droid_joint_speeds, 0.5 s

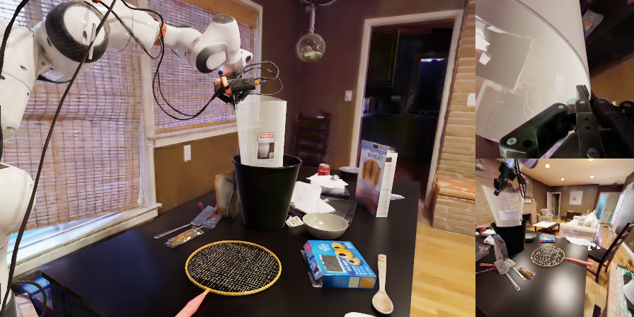R joints 35 31 -34 -72 43 131 -56, 814 207 477, 53 36 -77, -70 70 -16, 4. Camera 1 -597 529, 70 68 -22, 70 -72 1

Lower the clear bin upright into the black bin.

[-0.08, 0.16, 0.08, 0.06, 0.04, 0.02, -0.02, 1.00]
